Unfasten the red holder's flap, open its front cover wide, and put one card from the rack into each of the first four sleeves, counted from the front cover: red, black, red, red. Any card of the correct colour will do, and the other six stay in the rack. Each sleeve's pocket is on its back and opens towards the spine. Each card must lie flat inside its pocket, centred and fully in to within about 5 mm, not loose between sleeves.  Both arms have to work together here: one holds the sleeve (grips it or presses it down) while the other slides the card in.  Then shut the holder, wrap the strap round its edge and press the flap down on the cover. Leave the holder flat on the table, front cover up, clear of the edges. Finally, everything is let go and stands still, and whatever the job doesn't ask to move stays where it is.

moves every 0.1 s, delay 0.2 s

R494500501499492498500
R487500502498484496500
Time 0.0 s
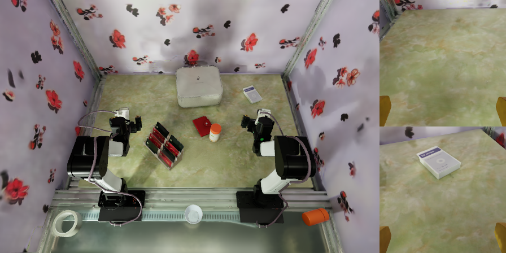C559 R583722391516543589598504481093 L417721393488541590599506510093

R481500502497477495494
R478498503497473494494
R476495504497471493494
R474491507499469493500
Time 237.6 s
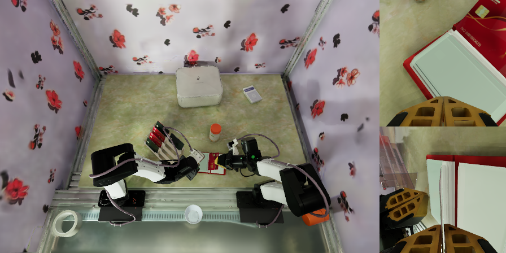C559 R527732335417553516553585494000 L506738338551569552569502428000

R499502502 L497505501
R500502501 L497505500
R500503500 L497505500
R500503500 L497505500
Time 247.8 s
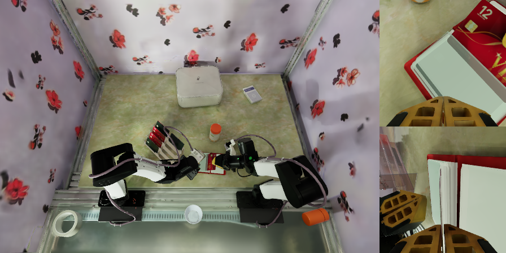C559 R524733335416552515552585494000 L507737337552568551569502428000

L502496502
L502496502
L502497502
L502497502
L501498502
hold
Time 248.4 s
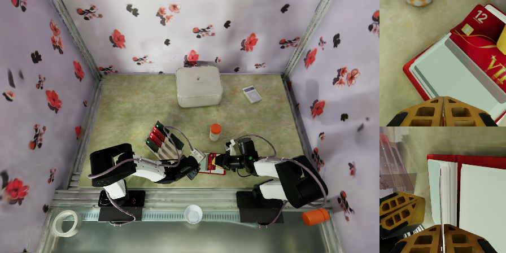C559 R524733335416552515552585494000 L507736337553568552569501428000

hold
hold
hold
hold
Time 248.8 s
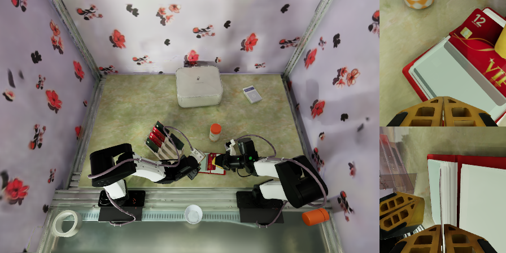C559 R524733335416552515552585494000 L508735338553567552569501428000

L500505501500499502500
L500509501499499503500
L500512501499499504500
L500514501499499504500
L500516501499499505500
L500515501499499505500
L501512501499499504500
L502509501
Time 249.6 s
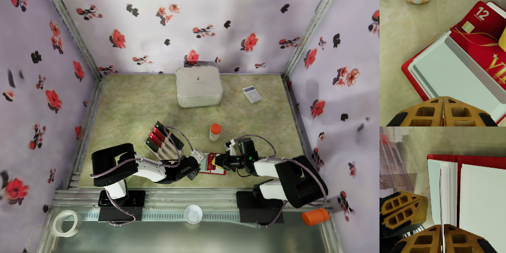C559 R524733335416552515552585494000 L507738337552568551569502428000

R499499501 L501509501499499503500
R498498501 L501509501
R498498501 L501509502
R498498501 L500509501499499503500
R498498501500500500514 L498509499499500503500
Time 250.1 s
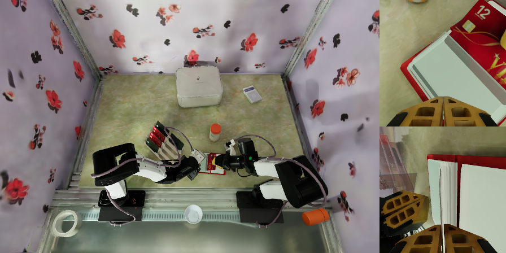C559 R524733335416552515552585494000 L508737338552568552569502428000

R498498501500500500512 L495510498499500504500
R497496501500499501508 L495509497498501504500
R494492499501497504500 L494510496498501504500
R494492499501497504500 L494509496498501504500
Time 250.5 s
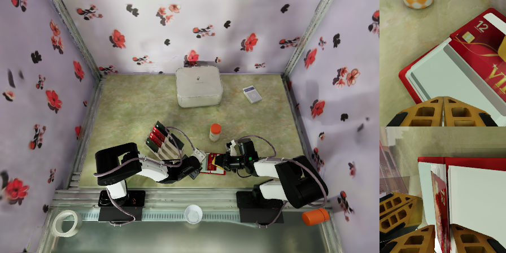C559 R525735335419556517555583491012 L509737339552567553570502429000

R494492500501497503500 L494509496498501504500
R502500498500496498506 L494509496498501504500
R507506496498496493506 L494509496498501504500
R510509496498496492500 L494509496498501504500
